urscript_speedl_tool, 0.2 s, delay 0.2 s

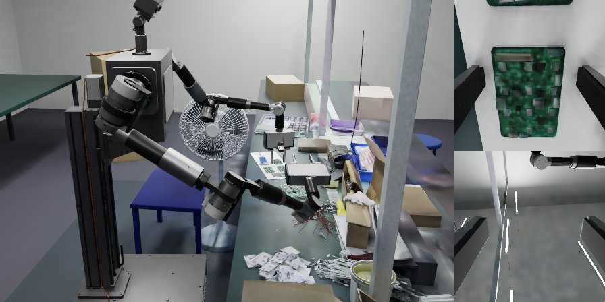R 290 623 1629, 0 -17 99, -100 -1 0, 56. L 268 864 2217, 0 100 0, -98 0 -19, 56. Base. Camera 883, 0 34 94, 100 0 0

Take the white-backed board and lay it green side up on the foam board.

speedl(in_tool([0.000, 0.000, 0.000, 0.00, 0.00, 0.00]), a=5) # right
rq_move(84) # right
speedl(in_tool([0.017, 0.014, -0.070, -0.04, -0.01, 0.01]), a=5) # left
rq_move(81) # left
set_base([0.000, 0.000, 0.00])
